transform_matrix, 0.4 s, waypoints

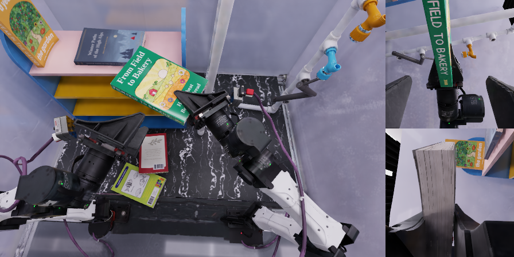R 254 -9 501, 76 63 16, 11 11 -99, 23. L 166 78 511, 93 -35 9, -14 -12 98, 95. Camera -28 -41 903, 44 0 -90, 4 -100 2
right matrix: 0.637 0.110 0.763 0.254 -0.771 0.115 0.626 -0.009 -0.018 -0.987 0.158 0.501; gripper: 0.023
left matrix: 0.332 -0.140 0.933 0.166 0.929 -0.124 -0.349 0.078 0.164 0.982 0.089 0.511; gripper: 0.095

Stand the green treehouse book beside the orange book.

right matrix: 0.624 0.151 0.766 0.253 -0.781 0.149 0.607 -0.013 -0.023 -0.977 0.211 0.514; gripper: 0.000
left matrix: 0.332 -0.140 0.933 0.166 0.929 -0.121 -0.349 0.078 0.162 0.983 0.090 0.511; gripper: 0.096
